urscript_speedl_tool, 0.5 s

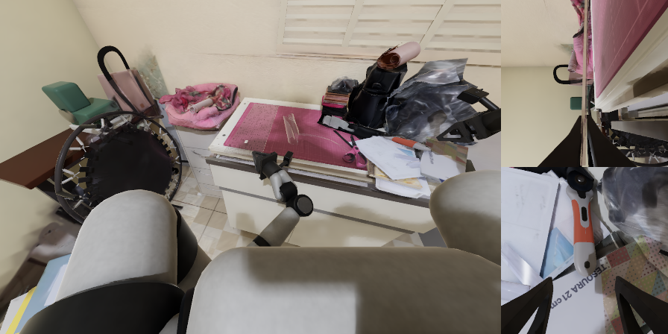R 659 307 443, -9 83 55, 91 -15 38, 55. L 15 400 458, -53 3 85, 1 100 -3, 3. Base. Camera 429, 0 72 70, 100 1 0

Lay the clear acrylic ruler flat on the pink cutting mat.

speedl(in_tool([0.000, 0.000, 0.000, 0.00, 0.00, 0.00]), a=5) # right
rq_move(100) # right
speedl(in_tool([-0.001, 0.004, -0.001, -0.01, 0.00, 0.00]), a=5) # left
rq_move(255) # left
set_base([0.000, 0.000, 0.000])
